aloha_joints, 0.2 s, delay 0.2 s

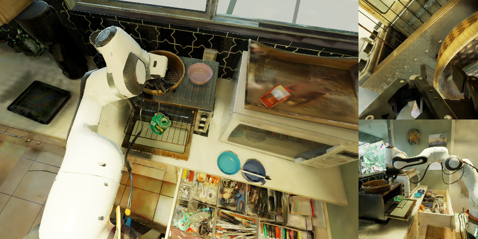R joints 2 27 14 -66 -30 108 59, 768 80 309, 34 -29 -89, 64 77 0, 42. Camera 362 -122 882, 43 16 -89, 34 -94 0
[0.042, 0.470, 0.252, -1.160, -0.527, 1.893, 1.029, 0.48]

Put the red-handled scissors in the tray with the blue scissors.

[0.036, 0.465, 0.246, -1.193, -0.544, 1.933, 1.035, 0.48]
